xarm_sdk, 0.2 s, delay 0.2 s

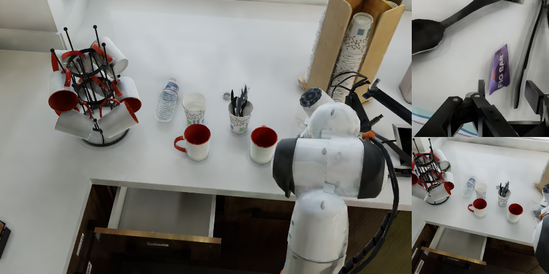R 160 -646 66, -40 -41 -82, -72 69 0, 52. Camera 19 321 1245, 37 -47 -80, -78 -62 0
arm.set_servo_cartesian([159.8, -645.5, 65.8, -180.0, -35.0, -133.8])
arm.set_gripper_position(506)

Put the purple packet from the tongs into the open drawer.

arm.set_servo_cartesian([138.7, -666.9, 46.6, -180.0, -35.0, -133.9])
arm.set_gripper_position(423)
